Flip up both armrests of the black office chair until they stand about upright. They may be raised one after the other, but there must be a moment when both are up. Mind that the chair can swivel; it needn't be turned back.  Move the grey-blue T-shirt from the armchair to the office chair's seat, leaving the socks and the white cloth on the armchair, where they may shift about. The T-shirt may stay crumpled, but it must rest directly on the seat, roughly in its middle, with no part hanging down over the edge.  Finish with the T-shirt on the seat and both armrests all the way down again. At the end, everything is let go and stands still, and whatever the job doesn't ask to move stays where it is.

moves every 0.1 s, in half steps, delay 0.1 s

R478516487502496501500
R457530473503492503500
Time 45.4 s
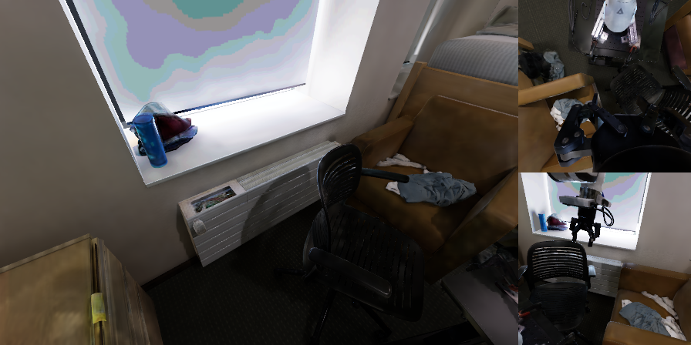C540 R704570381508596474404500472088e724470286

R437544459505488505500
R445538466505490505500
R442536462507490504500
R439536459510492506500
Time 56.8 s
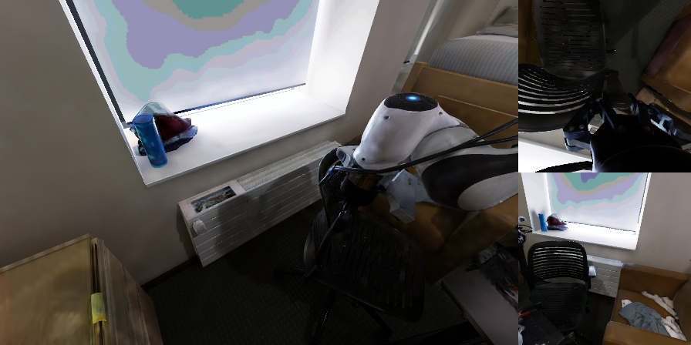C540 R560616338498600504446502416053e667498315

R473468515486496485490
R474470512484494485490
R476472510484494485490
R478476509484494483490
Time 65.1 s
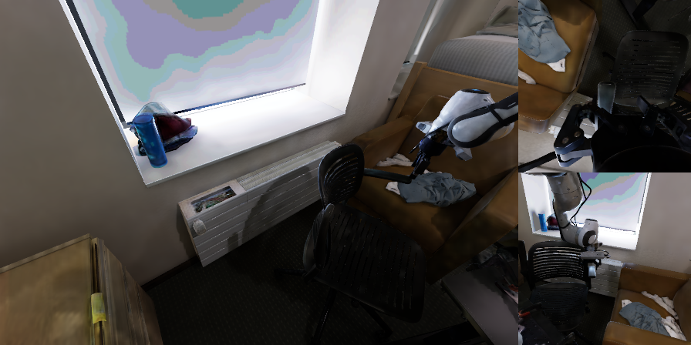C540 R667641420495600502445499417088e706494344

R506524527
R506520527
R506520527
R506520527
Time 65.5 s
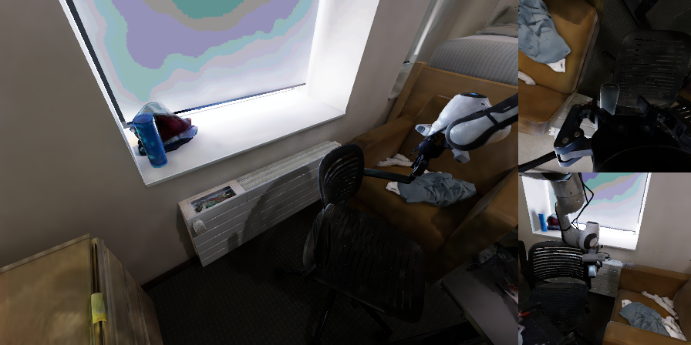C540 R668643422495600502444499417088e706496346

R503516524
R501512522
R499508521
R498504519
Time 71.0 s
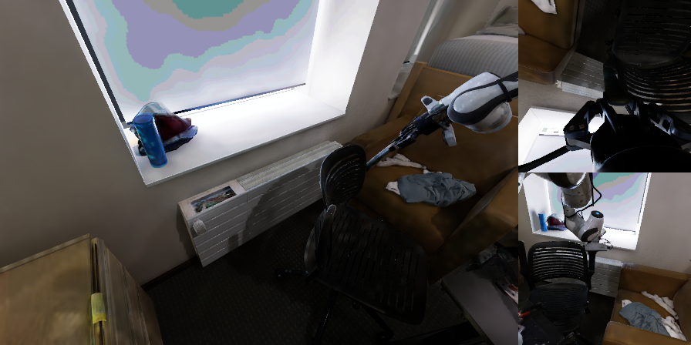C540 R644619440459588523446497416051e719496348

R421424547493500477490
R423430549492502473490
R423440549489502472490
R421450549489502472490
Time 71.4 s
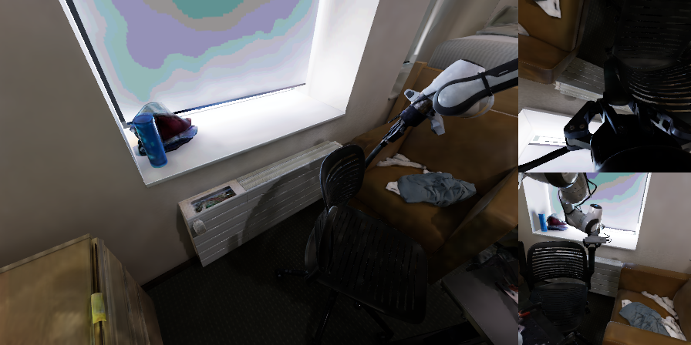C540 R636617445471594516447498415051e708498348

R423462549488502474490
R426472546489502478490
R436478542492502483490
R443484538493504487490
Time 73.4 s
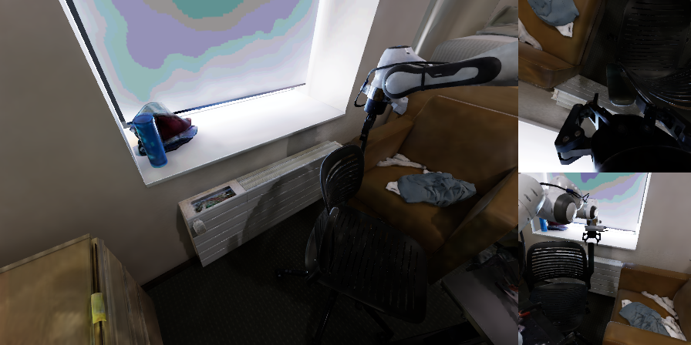C540 R620618456502600500447501415087e685529358

R492492494
R496496493
R501498494
R501500494
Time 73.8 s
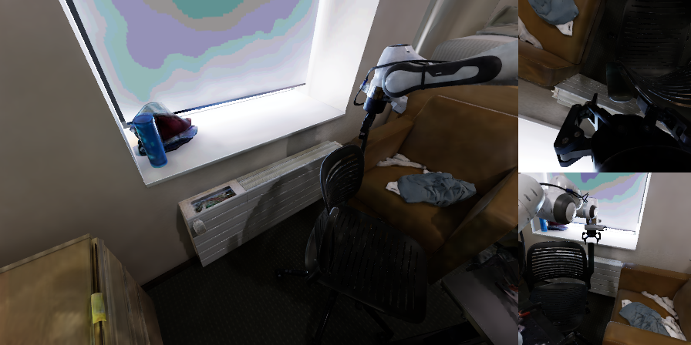C540 R619617456501600501447501415088e685529357

R501500494
R501500494
R503500493
R503500495
R503500495
R505500497
R503500497
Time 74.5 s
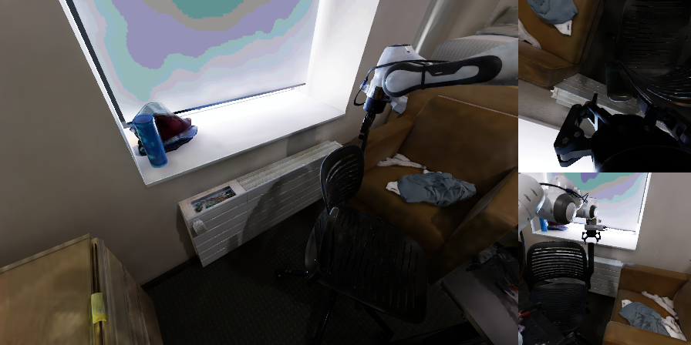C540 R619617456500600500446500416088e685529357

R503498497
R501496498
R501496498
R501496498
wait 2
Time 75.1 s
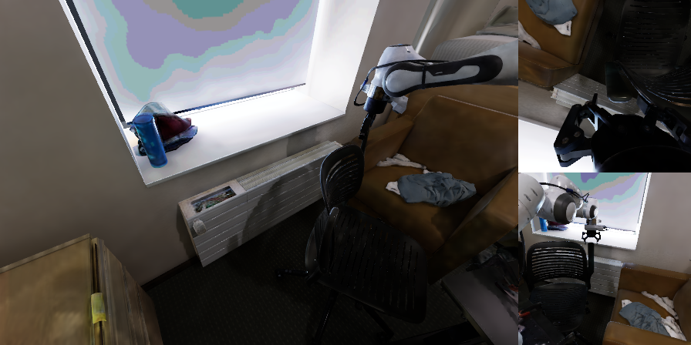C540 R619617456500600500446500416088e685529358

hold
hold
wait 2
R516458490
R530416479
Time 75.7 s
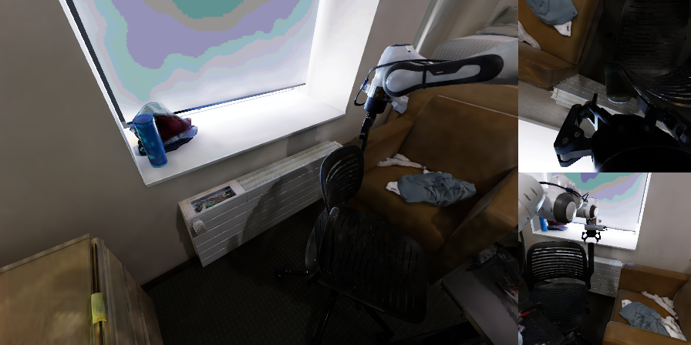C540 R619616455500600500446500416088e686527357

R558410482
R579422486
R590448489
R596482496
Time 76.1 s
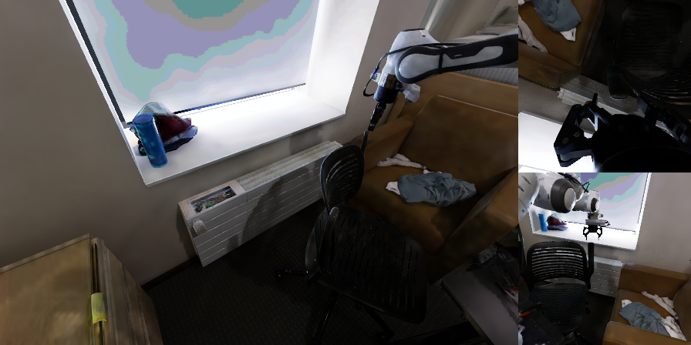C540 R627604455501600500446500416088e690517355

R594504505
R593516511
R564516510
R564518510503500503488
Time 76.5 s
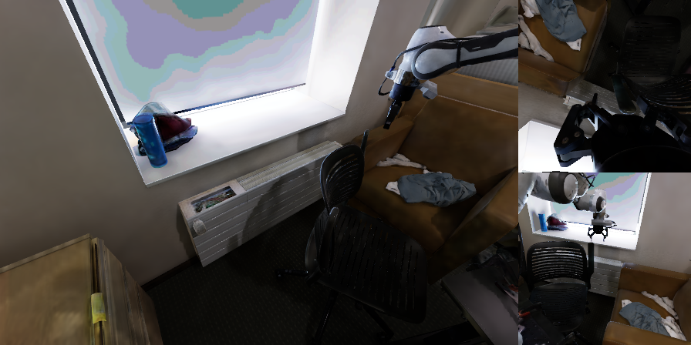C540 R642604455501600498446499416088e697510354

R564518510505502503488
R575522511505504503491
R560516511
R566518509504504501500
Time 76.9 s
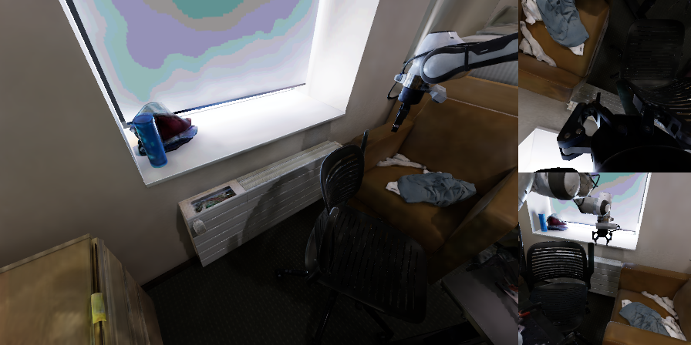C540 R652607456501600498444499417076e702507354

R568522511504504501500
R578528510504506501500
R560522511
R564522512504504501500
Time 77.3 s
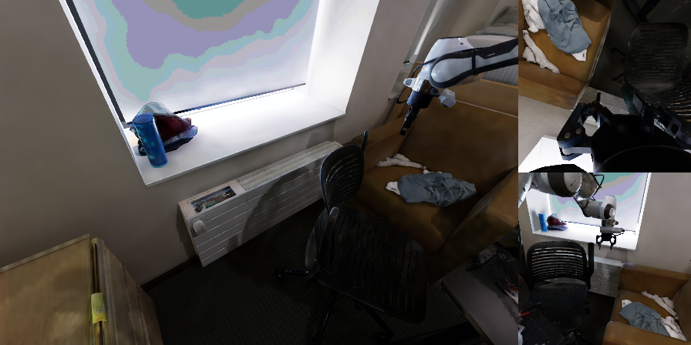C540 R663611457501600498441499419076e706505353

R567522513506504501500
R575526513506504501500
R558520513506504501500
R563522514504504501500
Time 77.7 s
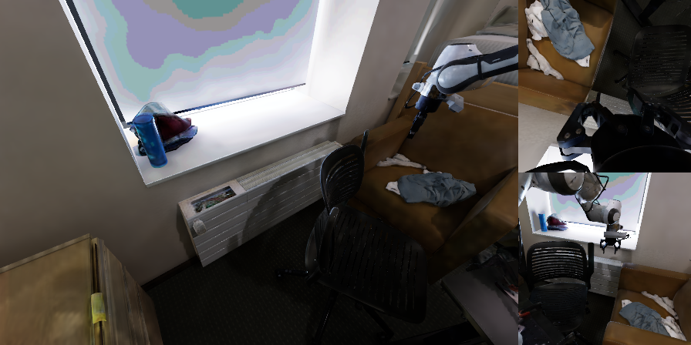C540 R674615457501600499438500421076e710503353

R567524515504504501500
R576526517506506501500
R559520517506504501500
R561522517506504501500
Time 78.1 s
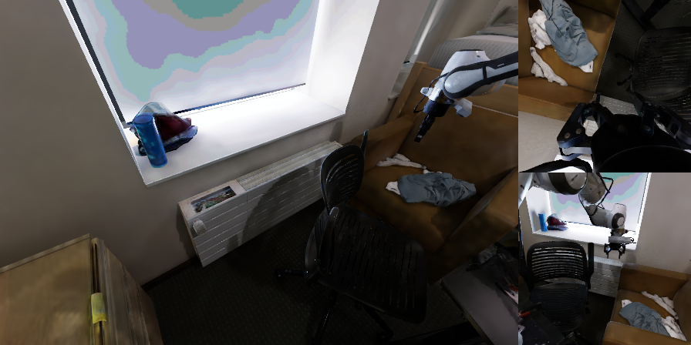C540 R685620458501600499435500424076e713503354

R563522516504504501500
R574528518506504501500
R559522517506502501500
R562524518506504501500
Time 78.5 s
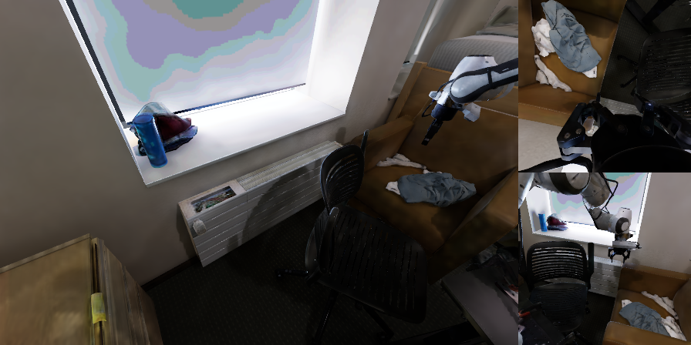C540 R698624458501600499432500426076e717503354

R564526520504504501500
R573532524504506501500
R557526524506504501500
R562532527506504501500
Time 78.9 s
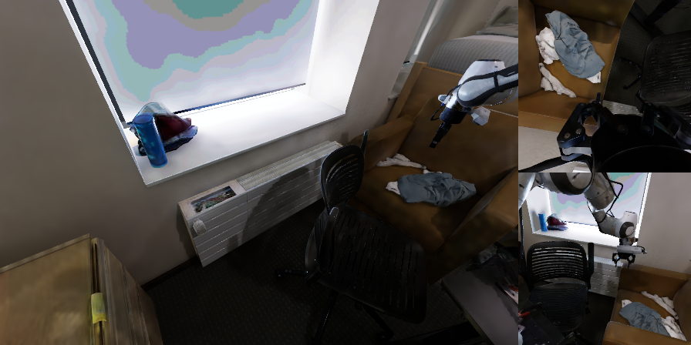C540 R707627458501600499430500429076e720503355

R564538528506504501500
R575544530506504501500
R558538530
R563538531506502501500
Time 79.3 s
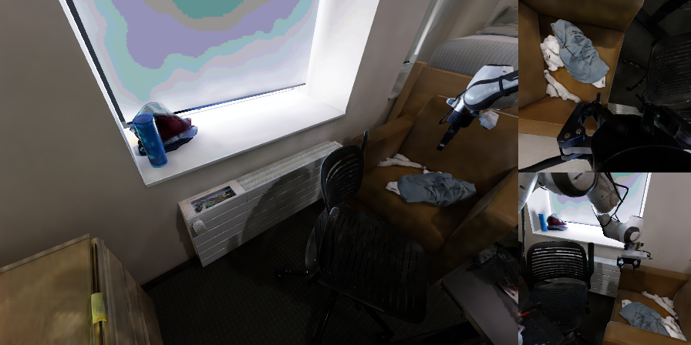C540 R718630458501600500427501432076e723504356

R565540532506504501500
R576542534506504501500
R559536533
R563538534504502501500
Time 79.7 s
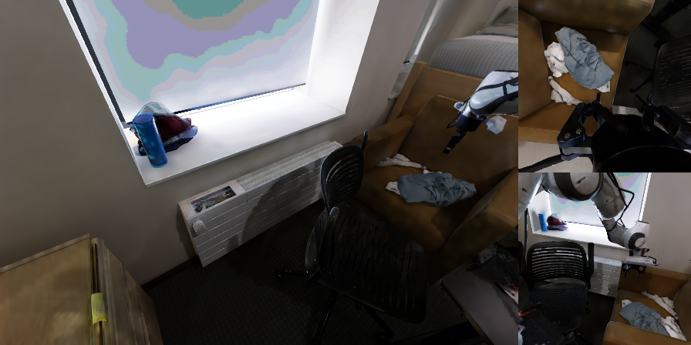C540 R728635458501600500425501434076e727507357

R566540538506504499500
R575542542506504499500
R561536543506504499500
R564540545506504501500
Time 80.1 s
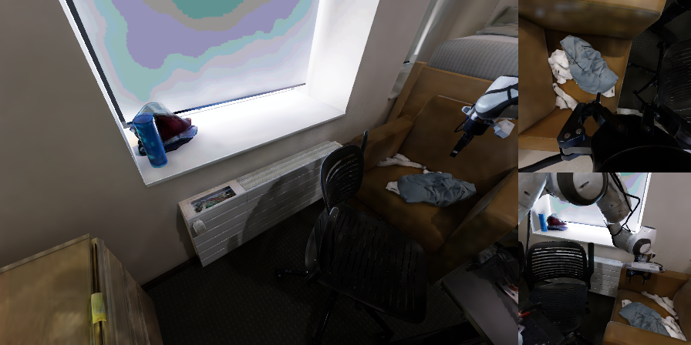C540 R740640458502600500422501437076e732509358

R570542545506504501500
R581546547506504499500
R566540544506502499500
R566544546506502499500
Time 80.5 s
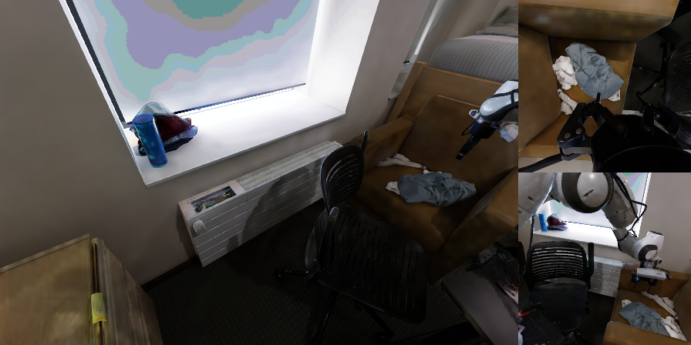C540 R749643458501600500420501440076e735513360

R568548546508504498500
R577554548508504498500
R562548545508502498500
R558560544506502499500
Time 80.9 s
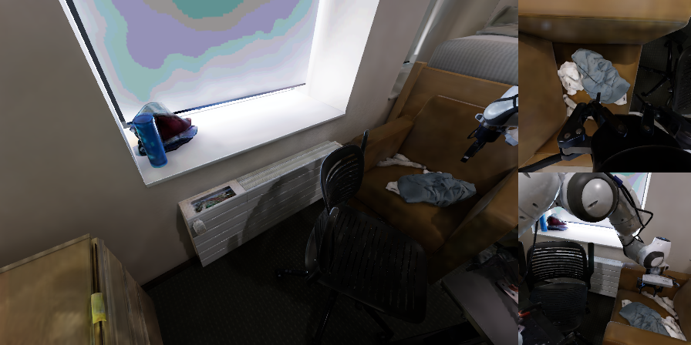C540 R759648459502600501418502443076e739517361

R554572545506502499500
R552580545506502499500
R543572545506500499500
R533572544506498499500
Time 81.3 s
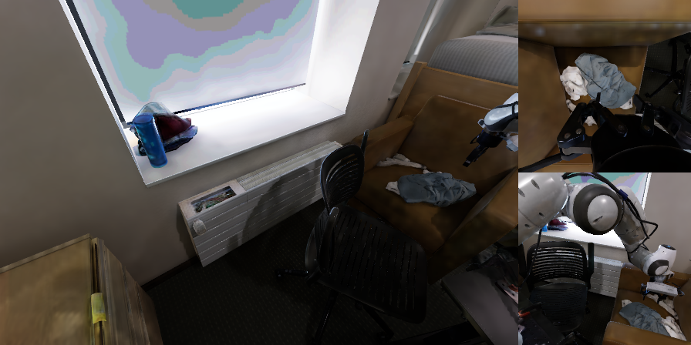C540 R767656460501600500416501446076e743524363

R523566544508496498500
R514562544508496498500
R511556540507496496500
R511548539505496497500
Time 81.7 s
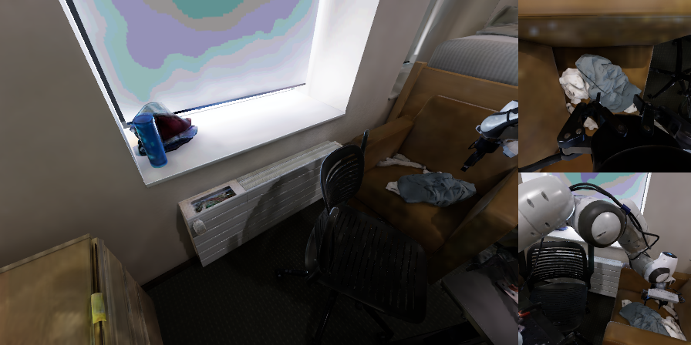C540 R770663461501600501416501446076e744531365

R511542537505496497500
R511536537505496497500
R512536534505496497500
R512534532505496497500
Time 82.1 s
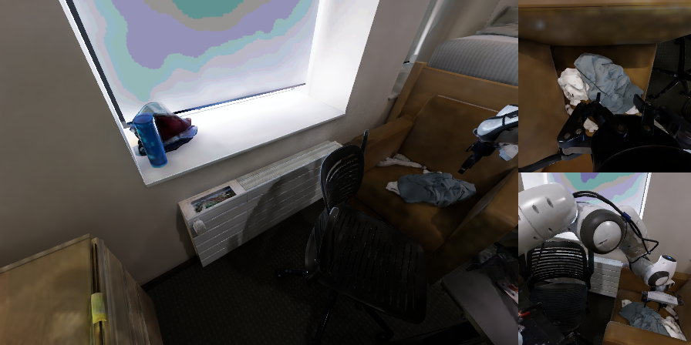C540 R770668462501600501416501446076e745535366

R511536530505496497500
R509530531505496497500
R509524531506496499500
R509520531506496499500
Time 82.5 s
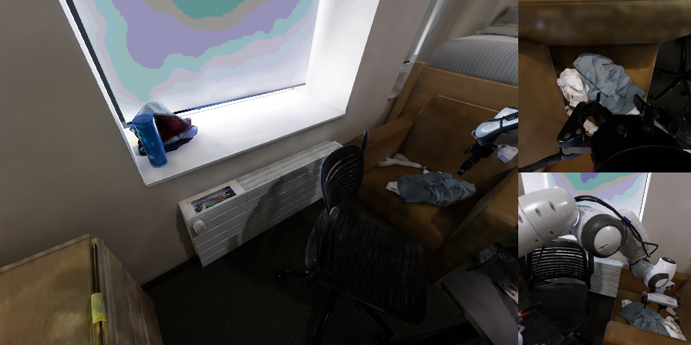C540 R771670462501600501416501446076e745538367

R509516529506496499500
R507516529505496497500
R504516528505496497500
R504512528505496497500
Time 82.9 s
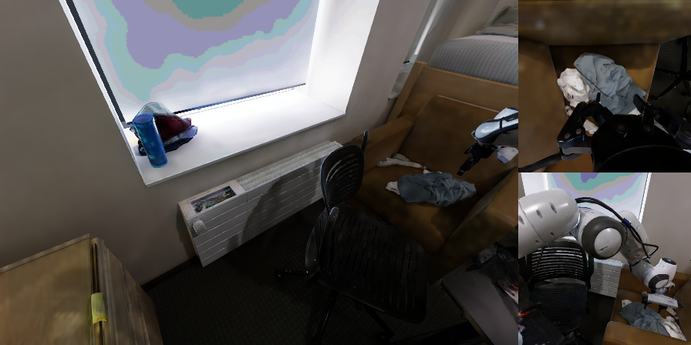C540 R771672462501600501416502446076e745540367

R504506526505496497500
R501498522
R502492516
R500490508
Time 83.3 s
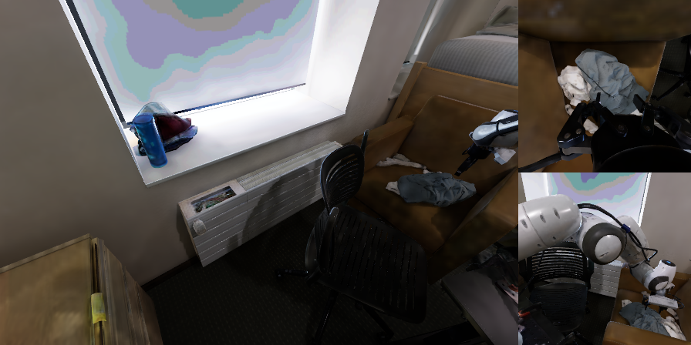C540 R771673465502600503417503445076e745543367

R502492501
R503496495
R503498493
R500500492
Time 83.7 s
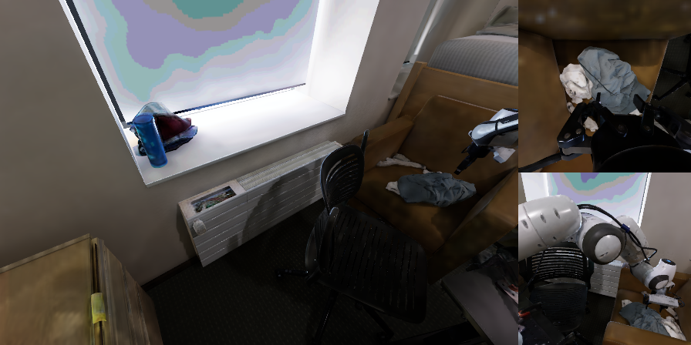C540 R772672467503600504417505444076e745543367

R498500492
R497500495
R497500495
R497500495
R499500494
R499498494
R499498494
R499496496
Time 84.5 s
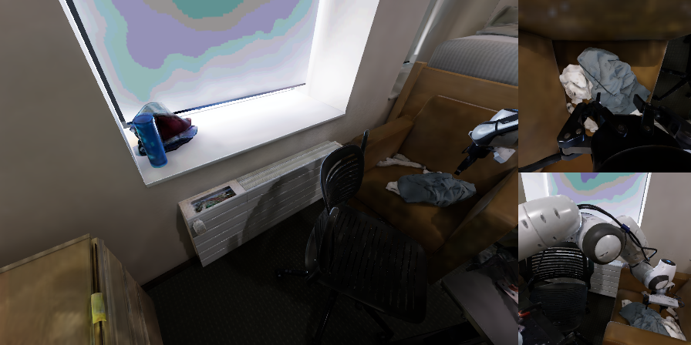C540 R772673466503600504417504444076e745543367

R500496498
R500494498
R500494498
R507524496497504505500
R515554494496508509500
R518556496496508509500
R519576504498506509500
R515582513500504508500
